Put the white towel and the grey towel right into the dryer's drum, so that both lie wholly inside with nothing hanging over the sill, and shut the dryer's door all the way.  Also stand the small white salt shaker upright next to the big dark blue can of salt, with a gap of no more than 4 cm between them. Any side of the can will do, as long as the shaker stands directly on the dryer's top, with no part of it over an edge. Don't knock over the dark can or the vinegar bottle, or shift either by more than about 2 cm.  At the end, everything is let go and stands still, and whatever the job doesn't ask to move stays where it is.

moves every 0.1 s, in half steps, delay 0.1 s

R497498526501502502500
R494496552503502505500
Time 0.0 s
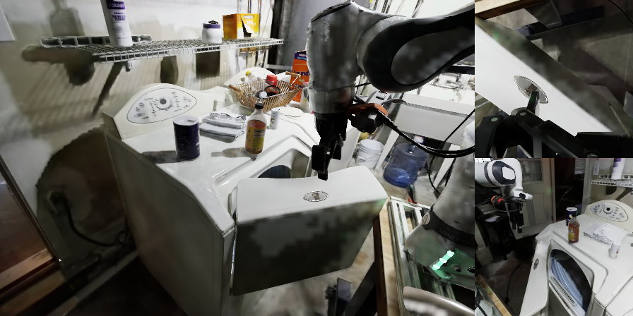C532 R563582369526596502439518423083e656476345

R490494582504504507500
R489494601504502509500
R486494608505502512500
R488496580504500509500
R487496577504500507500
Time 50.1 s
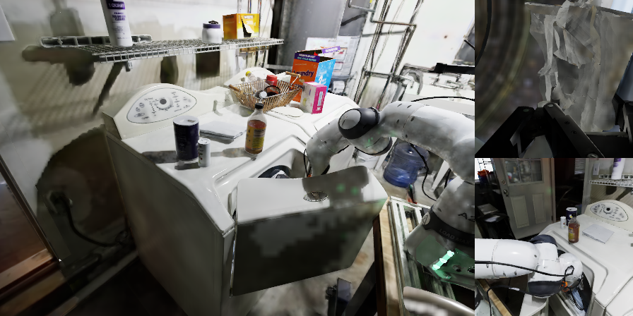C532 R508712446452585520572552453045e611579424

R515556552540472461490
R512544532531476469490e432504452
R520540526528478468490e443504457
R526540520525480470490
R528538518523480469490
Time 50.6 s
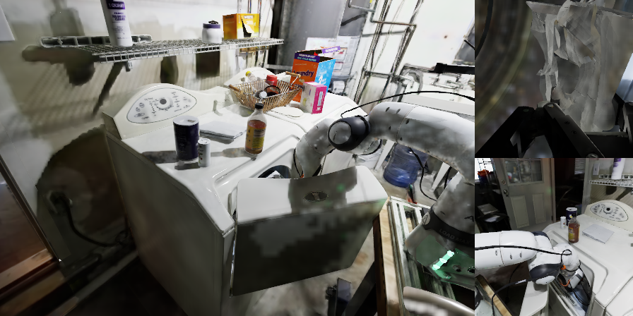C532 R510718456463587531583546469045e601580418

R531536515521482470490
R526532505515486477490
R525532501512488478490
R525532499510488480490
R525534499510488478490
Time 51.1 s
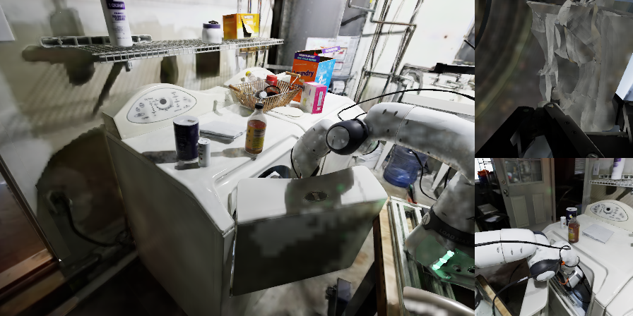C532 R512720460469588536588541477045e599580416

R526534497510488478490e476510475
R524536496510490478490e475510472
R522536494512488480490
R517530490509490484490
R515528490508492486490
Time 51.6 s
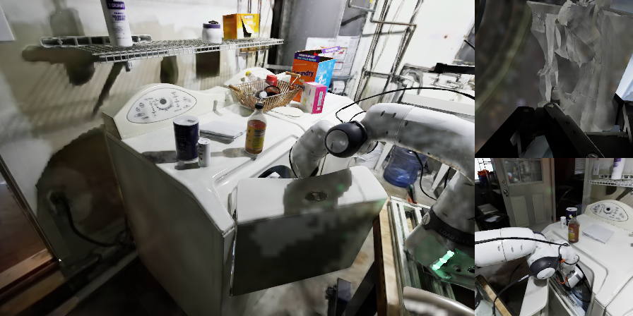C532 R514721462473588539591537481045e597581415

R518526488506492487490
R516526488506492487490
R516528486504494487490
R516526486504494487490
R513524485503494490490
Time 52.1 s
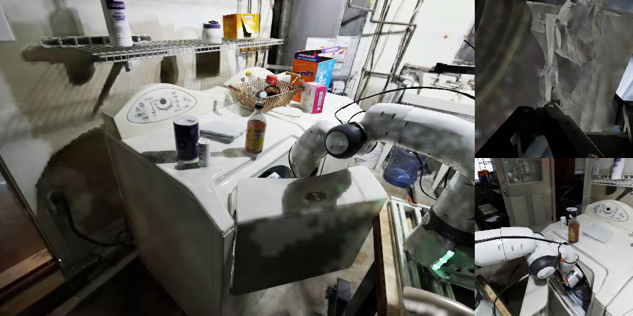C532 R515722462475588540592534482045e597581414

R508518488502496494490
R505510495
R503502503
R500498506
R499496504
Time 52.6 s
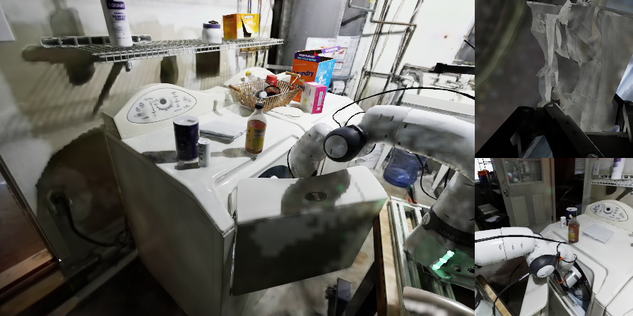C532 R516725461477589540594531485045e595582412

hold
hold
hold
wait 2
R501500498500500500539
R501500498500500500539
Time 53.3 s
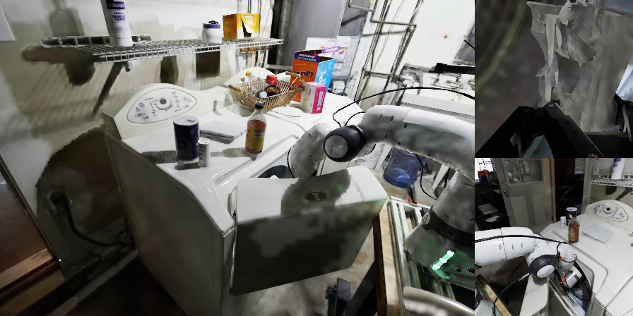C532 R516725461477589540594532485045e595582412

R501500498500500500538
R501500498500500500531
R501500498500500500522
R501500498500500500513
hold
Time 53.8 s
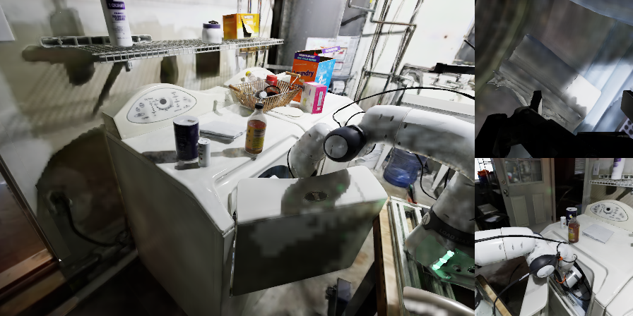C532 R516725461477589540594532485083e595582412

hold
hold
hold
hold
hold
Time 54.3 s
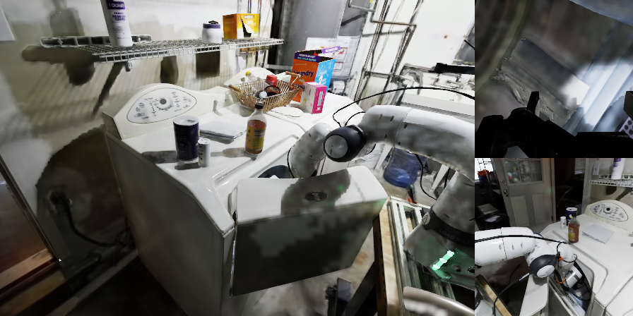C532 R516725461477589540594532485083e595582412

hold
hold
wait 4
R495492482493500504500
R489484466485498510500
R479472440476496518500
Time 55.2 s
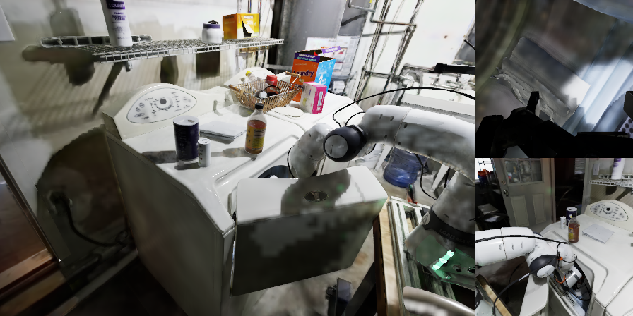C532 R515725459475589539593533484083e596582413

R477462427469496522500
R482462439474496518500
R483458435472496519500
R479456426469496521500
R483460433472496519500
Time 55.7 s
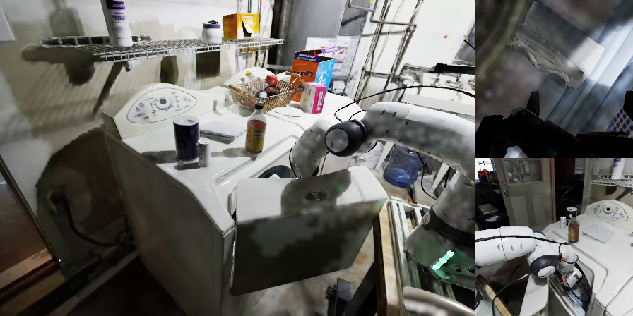C532 R510719446462590523588542480083e597579415

R503460430469498514500
R522458427468498512500e526466532
R532460430468500510500
R551458435469500506500
R567458440470502502500
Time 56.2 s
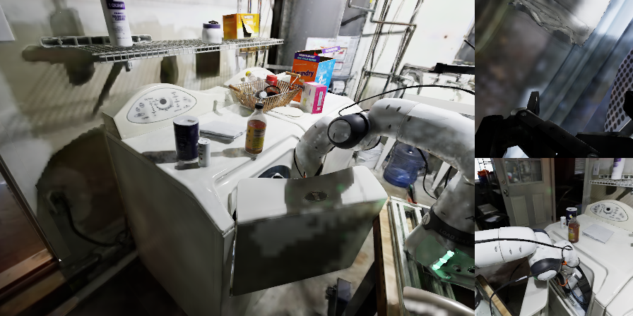C532 R512714433455589506585545472083e602576420

R577458438471502500500
R566464450478502498500
R574464465480502497500
R582464475483502495500
R594464483485504494500
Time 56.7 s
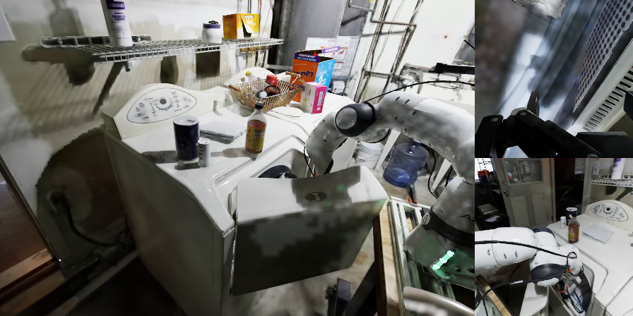C532 R524711425455589494584540464083e610570426

R577468490489502495500
R580468504491504493500
R582468512494504492500
R592468521494504490500
R580472520496502491500
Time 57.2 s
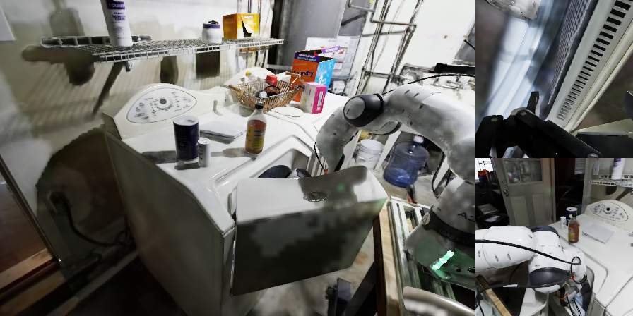C532 R536708425457590490585536460083e616564430

R581460529500510479500
R580446535500516469500
R582412535499524465500
R577378536500530463500
R574352541502528471500
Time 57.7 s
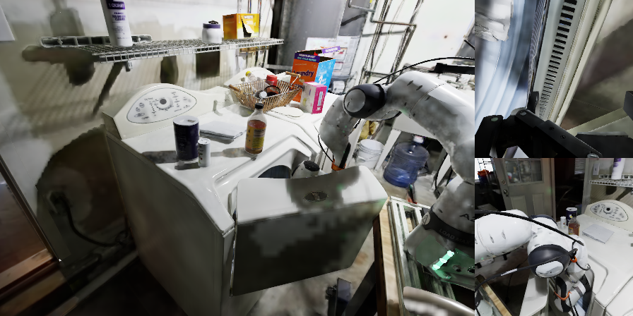C532 R555701429471595489585520451083e612549427

R579342543503526480500
R576336546506518493500e529340462
R579336545505510504500
R573332543507506512500
R563328541509504519500
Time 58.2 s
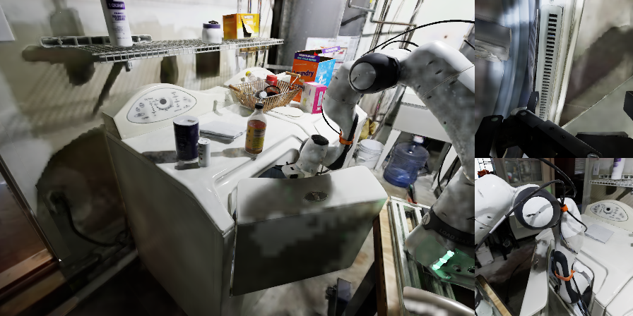C532 R566675437476597495581517443083e610524418

R552326537511502522500
R548326538515502521500
R545328540518504517500
R541328538519504516500
R543328533522506510500
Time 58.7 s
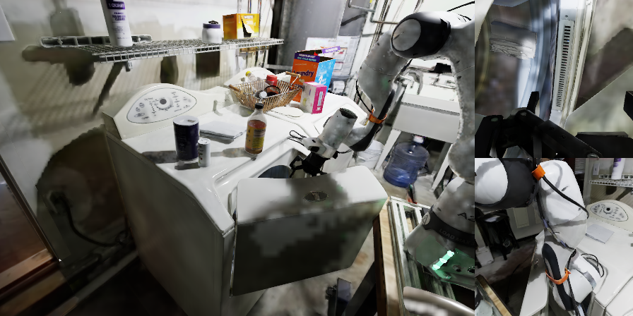C532 R575646445464593502575530441083e629502412

R546326527525506507500
R549328503529506500500
R553328482532510496500
R550334454535512495500
R544338438536514498500
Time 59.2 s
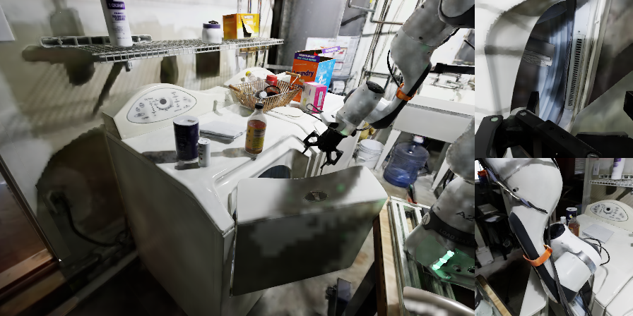C532 R584620446464592516573538444083e638485391

R538360438538516498500
R532382446535516499500
R520418466527512501500
R510448486518508503500
R508472502512506501500
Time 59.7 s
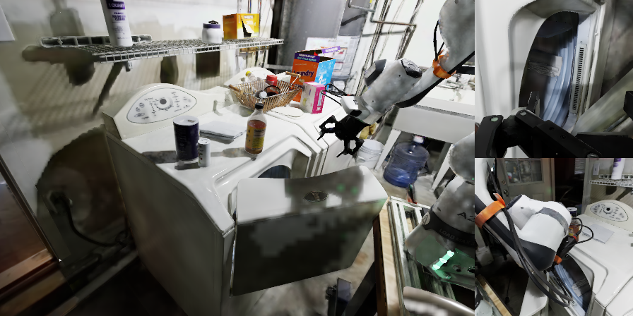C532 R588601435467589532571546447083e644475363

R504488509508504502500
R501492511
R499492512
R495490509
R494490507
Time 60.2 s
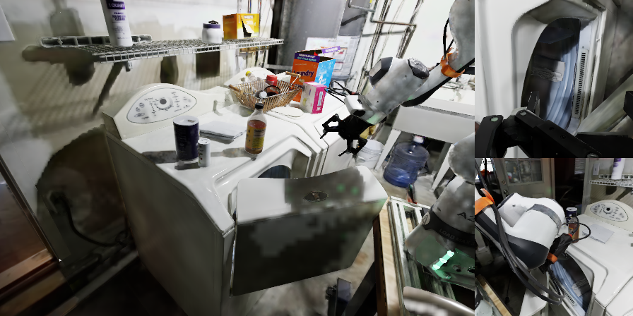C532 R590601436467588535570547446083e645475358

R493490504
R493494502
R496498501
hold
hold
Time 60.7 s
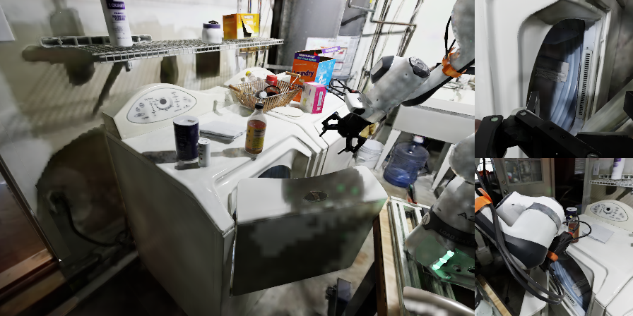C532 R589599437466587536569549447083e646475358

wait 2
R497500503e495500503
R487496515501504502500e494500507
R470486533505506505500e492500512
R451476555510510509500e488502522
R429466578513512512500e485502531
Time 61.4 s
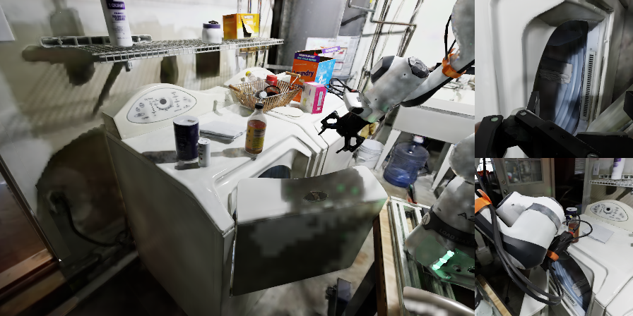C532 R587598440466585539566552446083e645475358

R407456597517516515500e480504542
R390448613517518519500e472506555
R376442625516522523500e467508566
R365436635516528525500e463510573
R361432640515532527500e458512577
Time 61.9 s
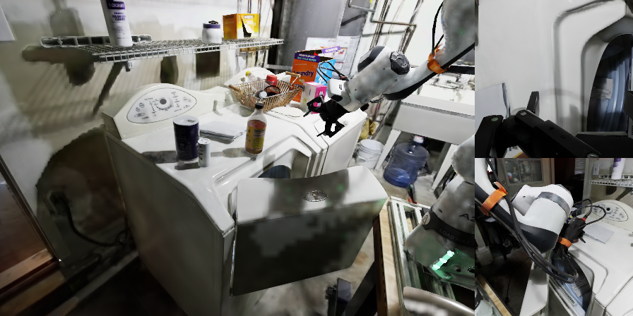C532 R570586460463574556551567446083e643475362

R363432642513534527500e453516578
R362430638511536526500e448520581
R361430634509538527500e444524582
R362436623505540528500e440528583
R363444611500540529500e434532581
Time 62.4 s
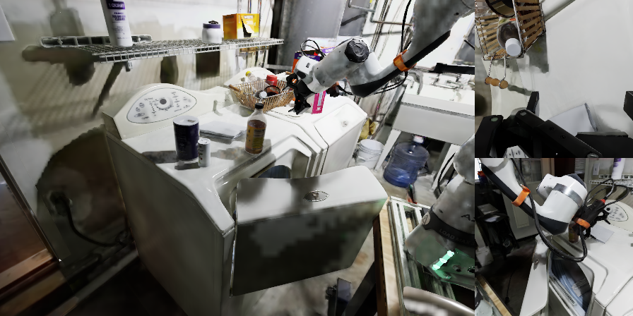C532 R550570484470562573523579442083e636477372

R367456598494542528500e429536578
R373468585489542526500e425540575
R377482570483542522500e422544570
R380498552480540521500e419548567
R379512531474538520500e419552560
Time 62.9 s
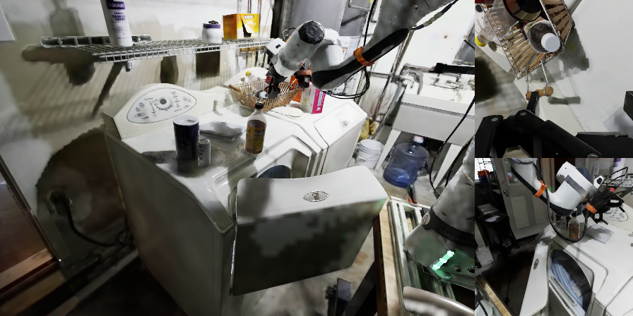C532 R532563496483564575492575434083e626482381

R379526508470536519500e418554556
R378536489464534517500e418556550
R380542469461530514500e419558544
R380548452459526513500e421558538
R382550438457522511500e424558535
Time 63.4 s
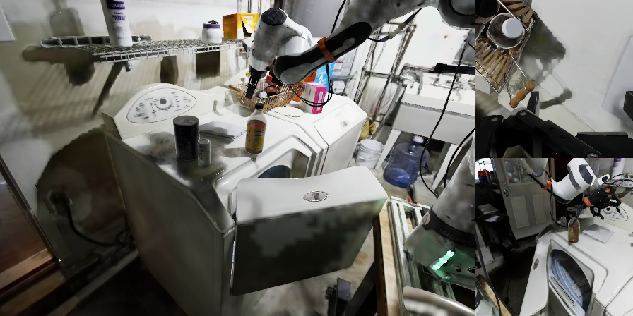C532 R515569490493580560470555422083e614489386

R387550429457518511500e429558530
R390548424458514509500e432558527
R399542424460510508500e437554524
R406536426463508506500e444552522
R415530433467506505500e451548520
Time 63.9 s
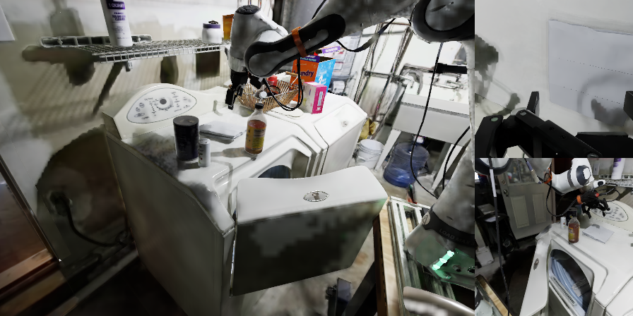C532 R500579472494593536460531414083e605495388

R427524442473504507500e458544517
R439516458480502505500e465538515
R455510477486502504500e473530513
R466504495493502504500e480526513
R474500505
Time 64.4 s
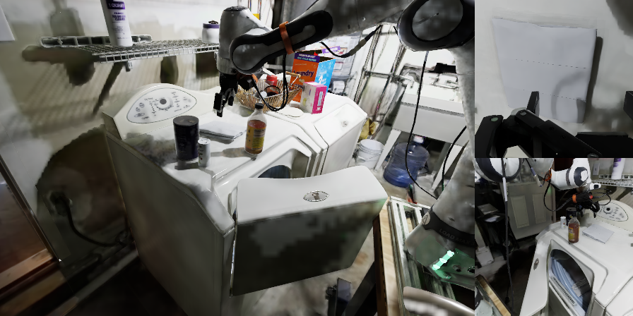C532 R492582462493597523459519411083e600499389

R479500509
R481498509
R481498509
R481500509
R486500506
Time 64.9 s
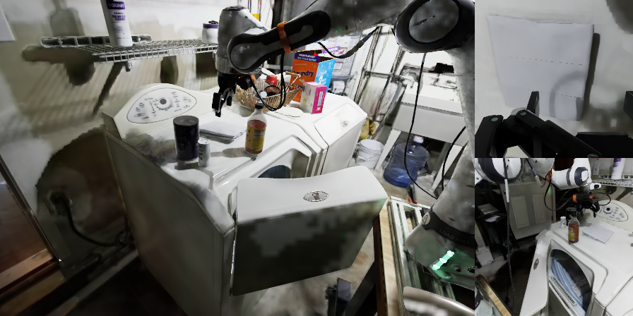C532 R491582463492597523459518411083e600500389

R491500504
hold
hold
R504498501
R504498499
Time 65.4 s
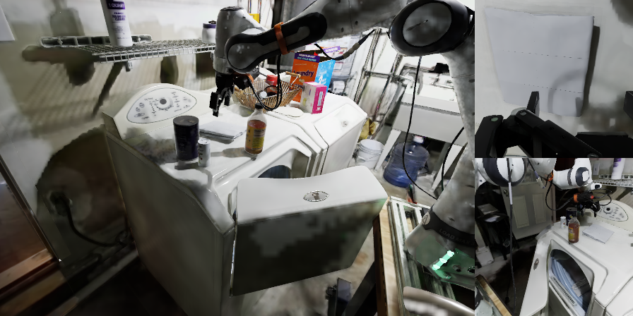C532 R489582463491597523458517411083e598502390

R504500499
R503500497
R503500497
R504500499
R504500499
R504500499
R504500499
R504500499
R504500499
R504500499
R504500499
R504500499
R504498499
R504498501
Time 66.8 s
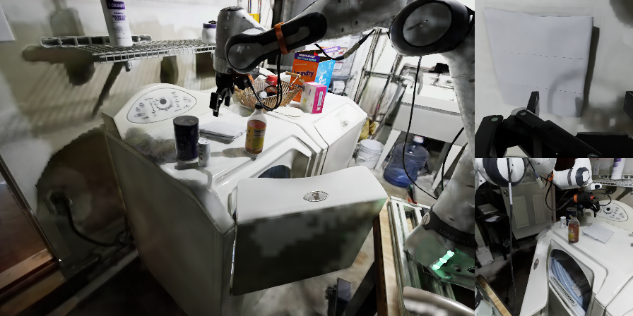C532 R489583463491597522458517411083e599502390

R502496501
hold
hold
hold
hold
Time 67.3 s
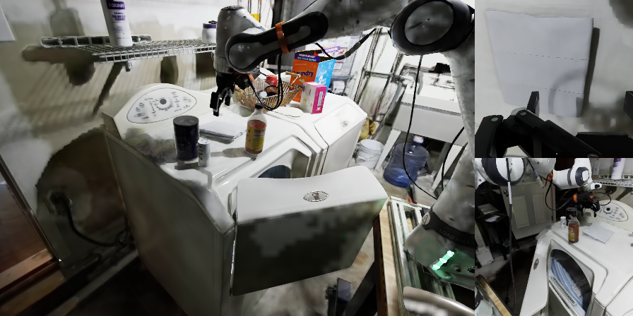C532 R490582463492597523458517411083e598502391

hold
R492522512
R483542524
R475566537
R466586547
R459582549
R460584545
R465582538
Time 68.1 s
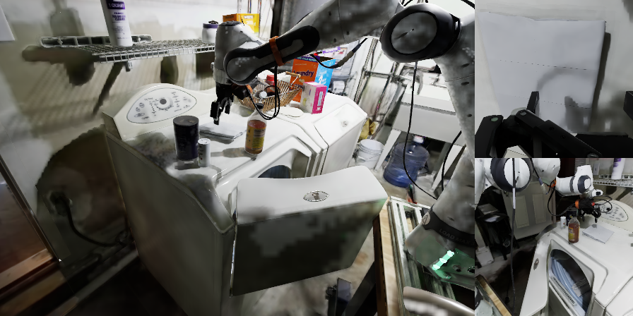C532 R489595467493597522458517411083e596507393

R471574536
R478566535
R482552541
R486540544
R485540537501498504500
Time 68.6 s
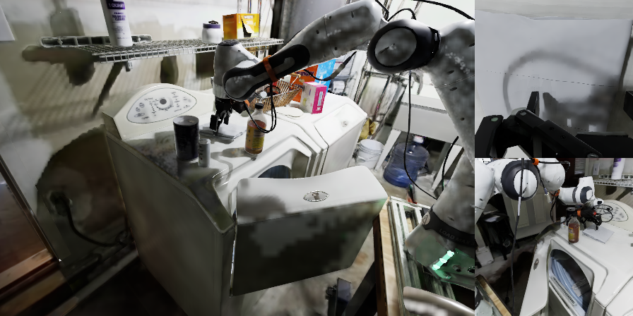C532 R489606471493597522458517411083e593512397

R483544531499498504500
R479538523
R480544519
R479548517496496505500
R481552517496496505500
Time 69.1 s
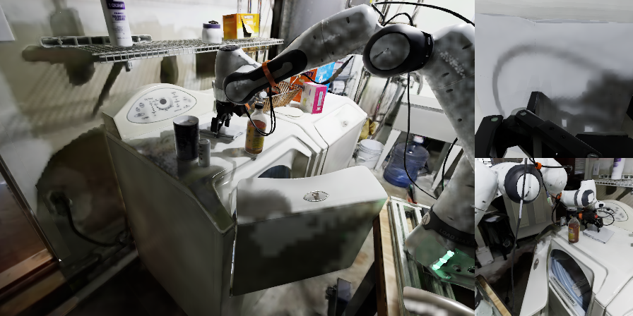C532 R489609473493597522457517411083e592514398

R481556517496496505500
R481562516495496505500
R482566514495496505500
R482572512493496504500
R482576512493496504500
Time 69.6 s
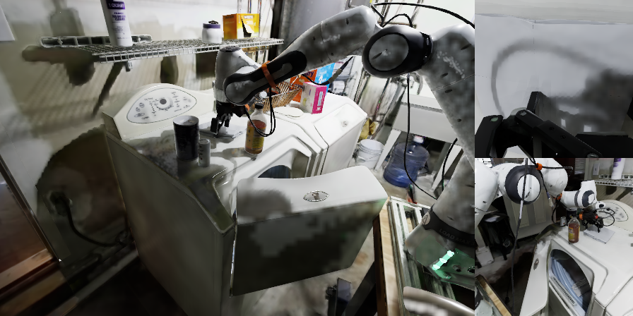C532 R489610473492597522456517412083e592515398

R482576512493496504500
R483574510493496504460
R483574510493496504460
R483574508493496504460
R486578504491496504460
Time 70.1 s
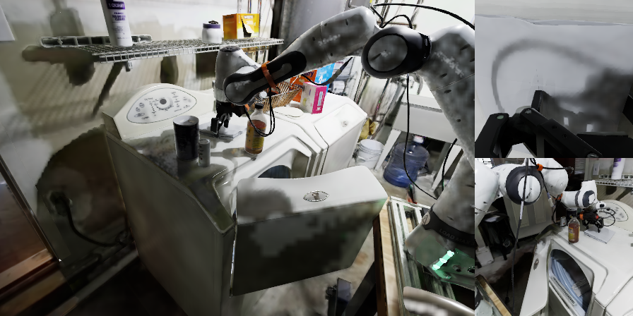C532 R489609474492597522456517412077e592515399

R486576504491496504460
R486576504491496504460
R486576504493496504490
R486576504493496502490
R486576504493496502490
R486576504493496502490
R486576504493496502490
R486576504493496502490
R486576504493496502490
R486576504493496502490
R486576504493496502490
R486576504493496502490
R486576504493496502490
R486576504493496502490
R488552505493496502490
R489526503493496502490
R491484504496496501490
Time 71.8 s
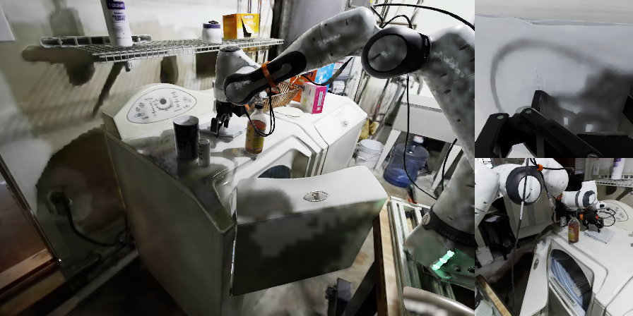C532 R489609474491597522456516412076e593515399

R493442502
R499404498496496499460
R497368495498496499460
R498348493504496501460
R498344491509494505460
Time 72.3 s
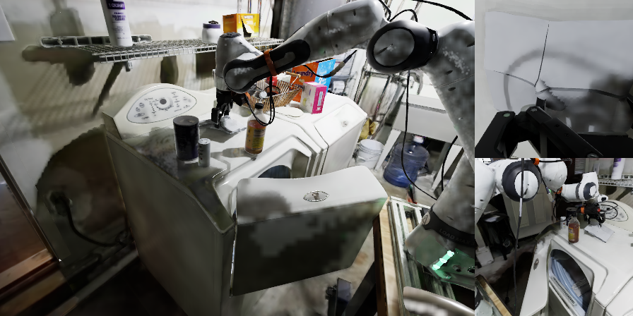C532 R489596475492597524456518412069e594511397

R498370493518494509490
R500398494526494511490
R502430494531496515490
R503448497534498518490
R507460496536500518490
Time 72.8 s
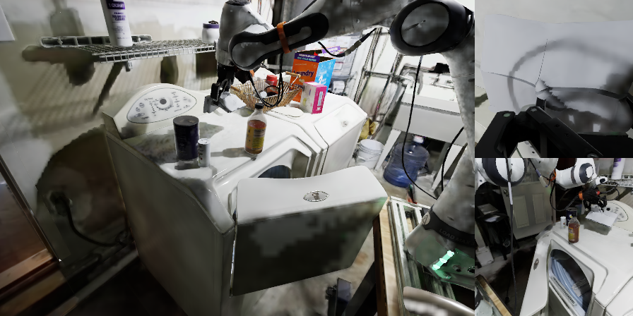C532 R487573475483591539456528415069e600500390

R509462496536500518490
R510466494533500517490
R508470494527498516490
R508478494518498511490
R505484497510498509490
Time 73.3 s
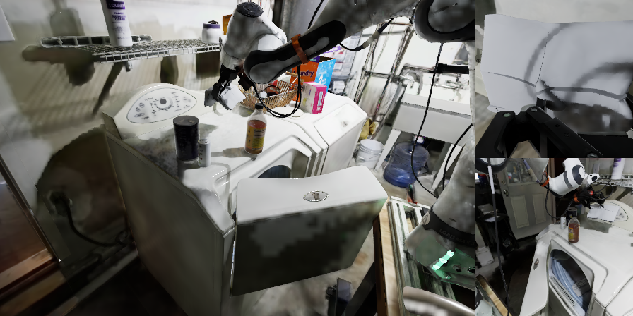C532 R488568475476580555453540422069e605493384

R502488499505498505490
R499490502
R496490501
R493490502
R496492501
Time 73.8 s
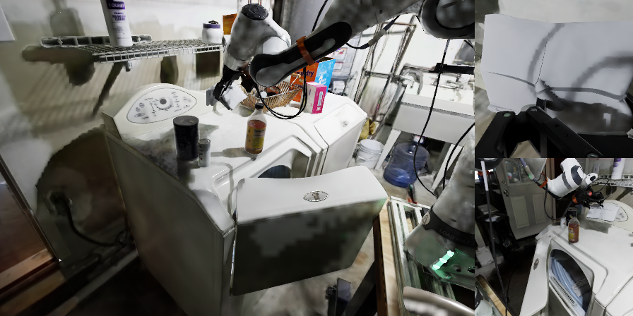C532 R489567475474578556452540422069e606492383

R496496501
hold
hold
hold
hold
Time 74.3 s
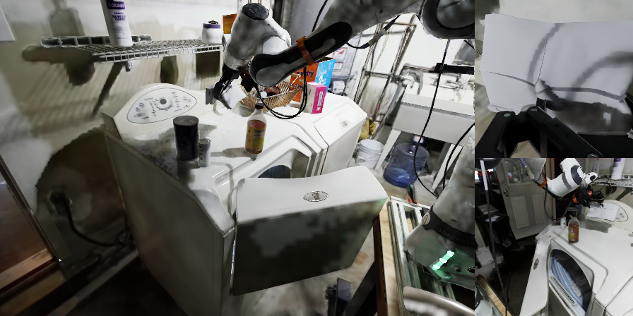C532 R489566475473578557452541422069e606492383

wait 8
R503500505e500500500
R514498516505498497490e505498504
R530494533510494493490e513494506
R551490549518488488490e523488506
R571488565523482484490e535482508
R594486574527474478490e548476507
R612486575530468473490e559470506
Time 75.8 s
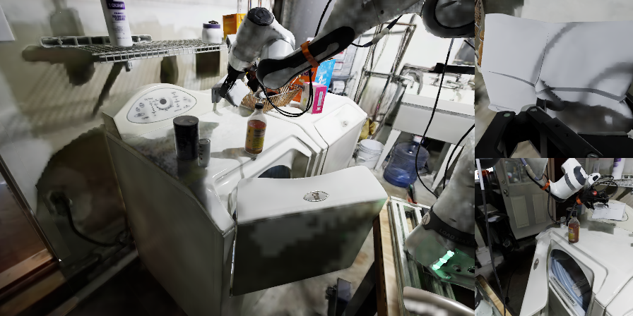C532 R496565485474572564461553425069e610490384

R628488571532464467490e566466502
R641492560532458461490e574464496
R652500544531454457490e577462490
R660508528530450452490e580462483
R666520507527446449490e581462477
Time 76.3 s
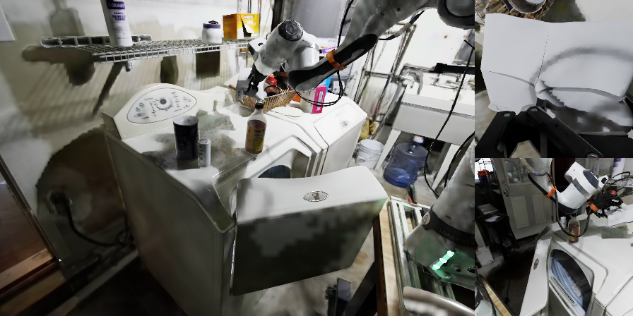C532 R521566499473563572494574433069e620486385

R672532486523444446490e581462469
R676542466518442443490e579464462
R678550444514440442490e577466455
R677556425510440443490e572468450
R674562405507440446490e566472444
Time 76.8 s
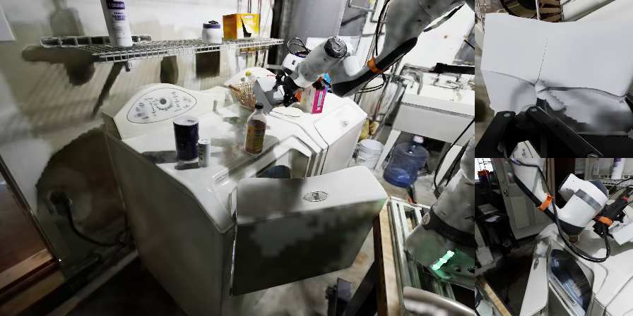C532 R554577495468566568543574449069e633481382

R670564390502440449490e558474439
R662564379499442452490e551478437
R651558374496446455490e545480436
R640554371495448459490e539482436
R629546372493452465490e532486438
